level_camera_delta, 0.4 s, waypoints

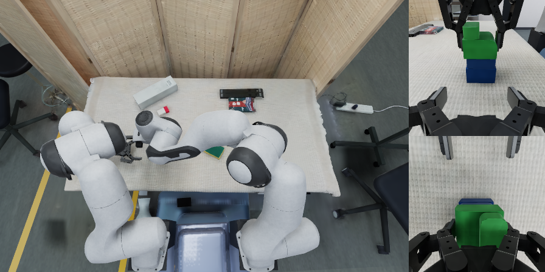R -219 1024 373, 0 100 0, -2 0 100, 60. L -325 1058 375, 94 34 4, 4 0 -100, 85. Camera 1104, 1 92 40, 100 -1 0

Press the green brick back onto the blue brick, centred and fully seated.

R501500498500501500460 L500500500501499500499
